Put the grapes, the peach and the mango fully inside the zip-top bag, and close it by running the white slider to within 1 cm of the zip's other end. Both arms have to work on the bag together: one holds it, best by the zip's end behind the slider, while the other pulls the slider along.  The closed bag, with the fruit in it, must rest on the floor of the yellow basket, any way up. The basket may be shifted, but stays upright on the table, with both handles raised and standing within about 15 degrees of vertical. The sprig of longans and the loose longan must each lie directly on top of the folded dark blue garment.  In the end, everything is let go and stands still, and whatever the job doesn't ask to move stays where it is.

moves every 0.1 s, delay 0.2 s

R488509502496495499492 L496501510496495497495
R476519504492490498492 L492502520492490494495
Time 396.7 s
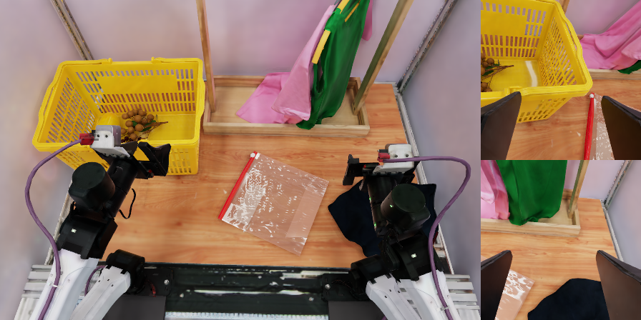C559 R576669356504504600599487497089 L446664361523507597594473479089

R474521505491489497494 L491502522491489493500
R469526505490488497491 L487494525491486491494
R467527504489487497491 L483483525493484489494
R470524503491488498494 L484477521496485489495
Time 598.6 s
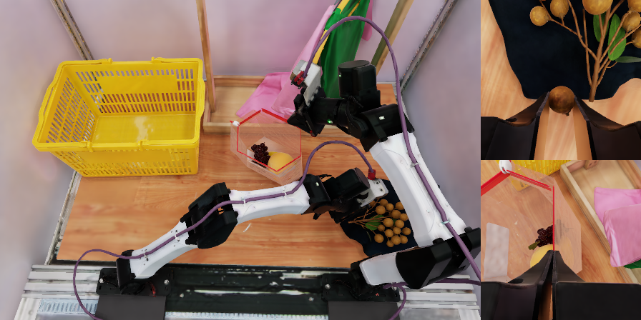C559 R527661376427549547551494586001 L577728344565573521531500405026

L518521510501499496490
L512535508
L507544507499499503490
L506544507499499503490
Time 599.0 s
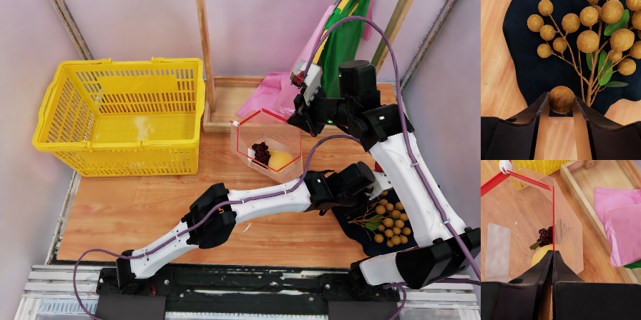C559 R527661376427549547551494586001 L583721346572565524531500405026

L503541507499499503490
L502539506
L501538506499499503490
L499539505499499504490
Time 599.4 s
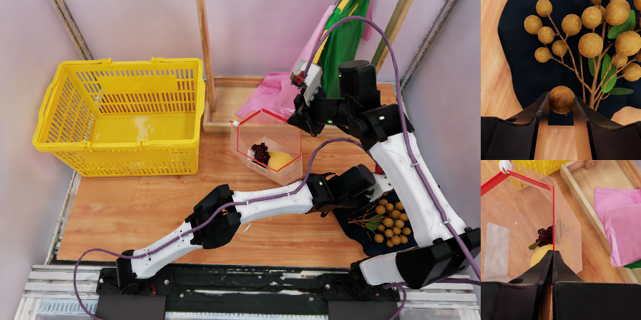C559 R527661376427549547551494586001 L584725347573565524531500405026

L497541504499499505490
L496542504499499506490
L495543504498499506490
L494543504498499507490
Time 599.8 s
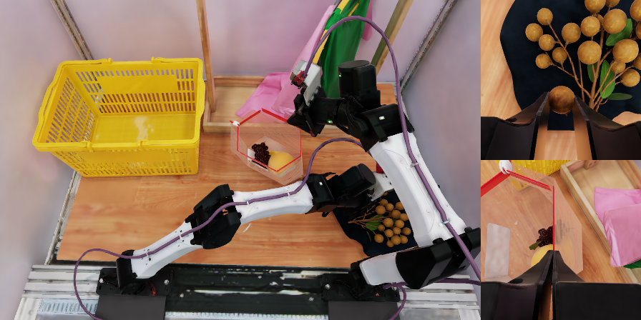C559 R527661376427549547551494586001 L586724347574562524531500405026

L494544503498500507490
L493542503498500507490
L494532502498500506490
L495517501499500504490
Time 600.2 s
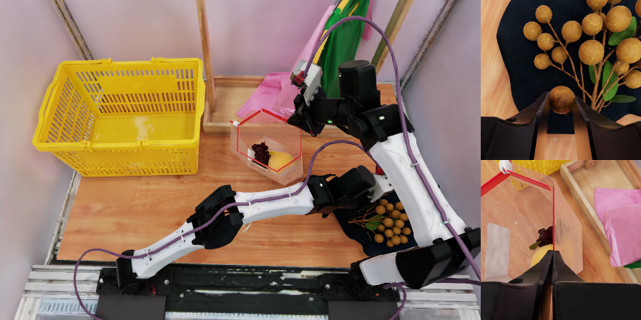C559 R527661376427549547551494586001 L586730347573564524531500405026

L498502502
L499495502
L499495502
L499495502
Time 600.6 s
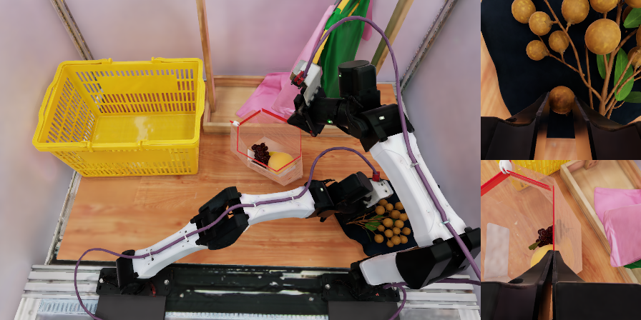C559 R527661376427549547551494586001 L585736347570567523531500405026

L499495502
L499495502
L499495501
L500494500
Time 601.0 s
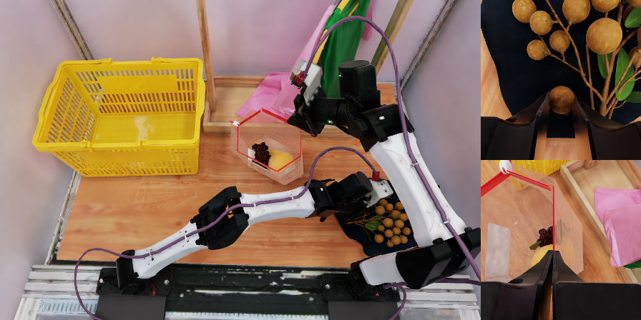C559 R527661376427549547551494586001 L585736347570567523531500405026

L501494500
L501494500
L502494500
L502494500
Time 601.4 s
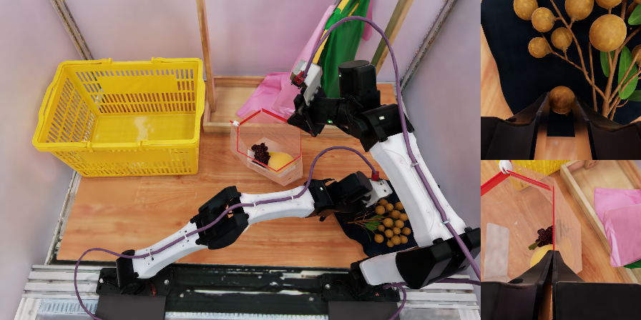C559 R527661376427549547551494586001 L584736347570568523531500405026

L502494500
L502494500
L502494500
L502494500
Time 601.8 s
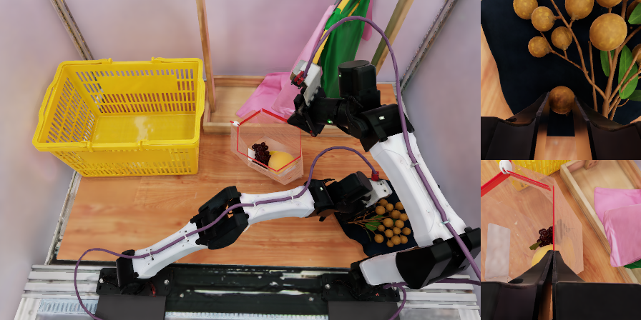C559 R527661376427549547551494586001 L584736347569568523531500405026

L502494500
L502494500
L502494500
L502494500
L502495500
L501495500
L501496500
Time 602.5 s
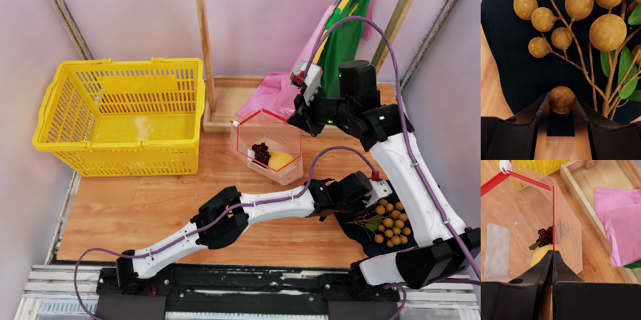C559 R527661376427549547551494586001 L584736347570568523531500405026

L501497500
L501497500
L501497500
L500497500
L500497500
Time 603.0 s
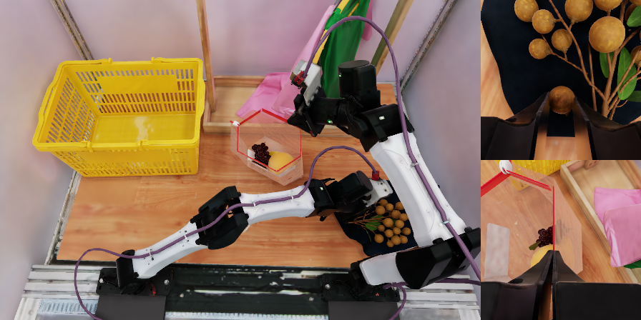C559 R527661376427549547551494586001 L584736347570568523531500405026

L500498500
hold
L500502500
L500503500
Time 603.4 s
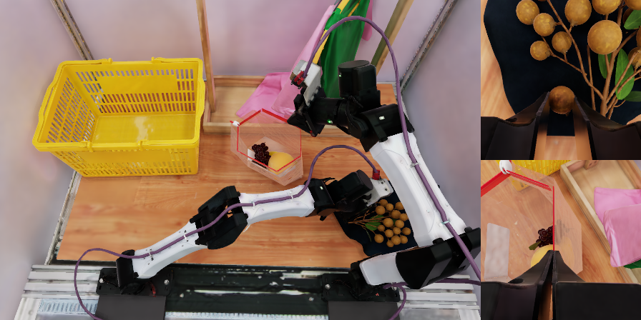C559 R527661376427549547551494586001 L584734347570567523531500405026

L500503500
L500503500
L500503500
L500503500
L500503500
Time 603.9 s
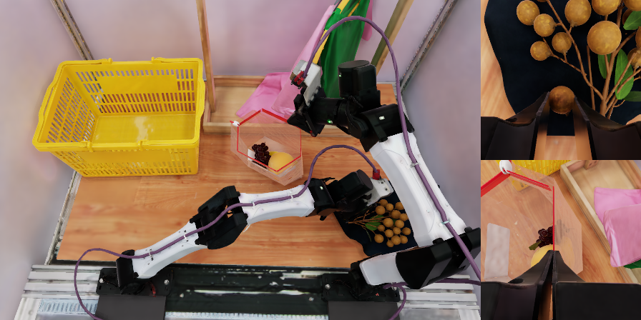C559 R527661376427549547551494586001 L584734347570567523531500405026

L500503500
L500503500
L499504500
L499504499
L499504499
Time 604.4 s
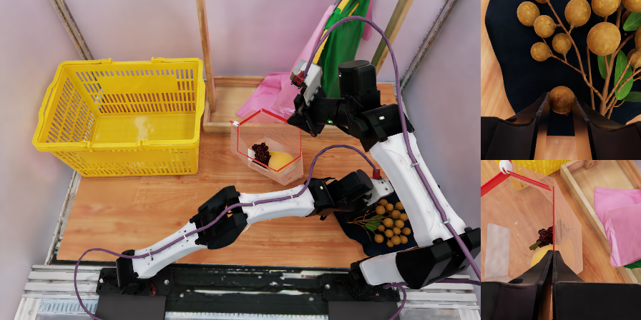C559 R527661376427549547551494586001 L585734347571567524531500405026

L499504499
L499504499
L499504500
L499504499
L499504499
L499504499
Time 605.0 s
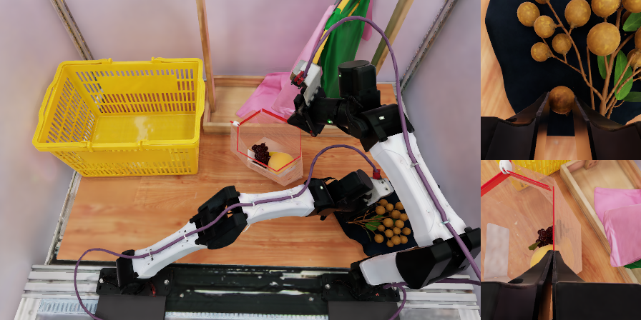C559 R527661376427549547551494586001 L585734347571567524531500405026

L499504499
L499504500
L499503500
L499503500
L499503500
L499503500
L499503499
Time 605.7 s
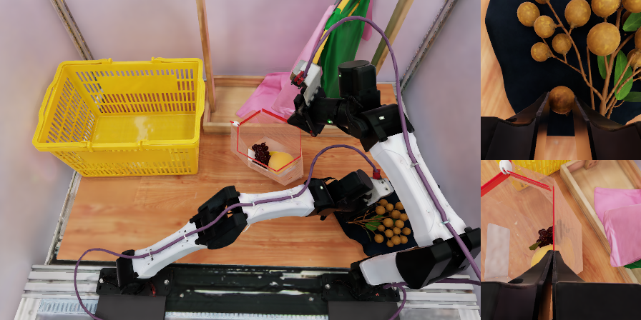C559 R527661376427549547551494586001 L585734347571567524531500405026

L499503500
L499503500
L499503500
L499503499
L499503500
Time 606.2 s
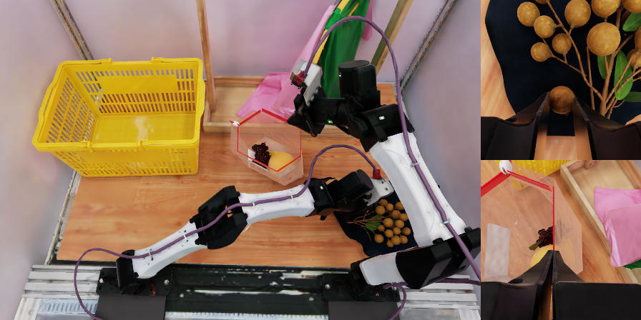C559 R527661376427549547551494586001 L585734347571567524531500405026

L499503499
L500502500
L500502500
hold
hold
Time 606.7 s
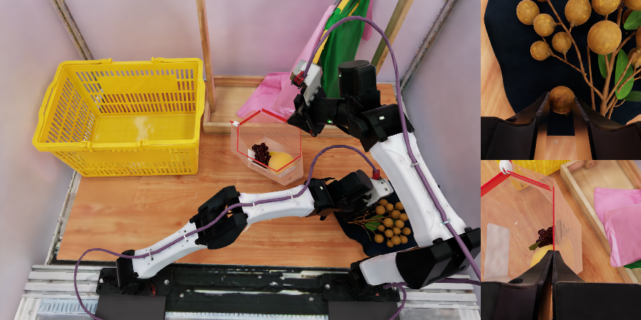C559 R527661376427549547551494586001 L584734347570567523531500405026

hold
hold
hold
hold
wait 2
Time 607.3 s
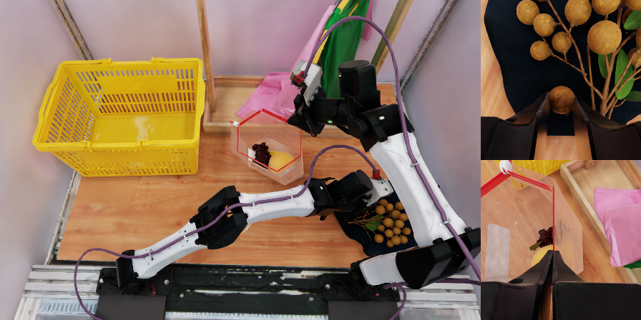C559 R527661376427549547551494586001 L584734347570567523531500405026

hold
hold
hold
hold
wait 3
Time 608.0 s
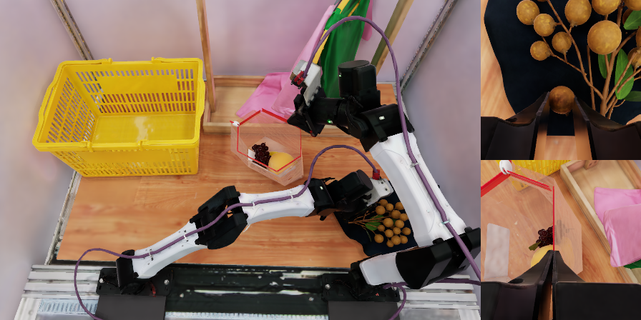C559 R527661376427549547551494586001 L584734347570567523531500405026

hold
hold
hold
L500498500
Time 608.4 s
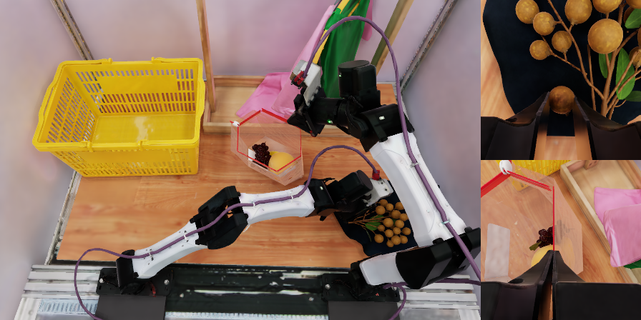C559 R527661376427549547551494586001 L584735347570567523531500405026

hold
L500498500
hold
L500498500
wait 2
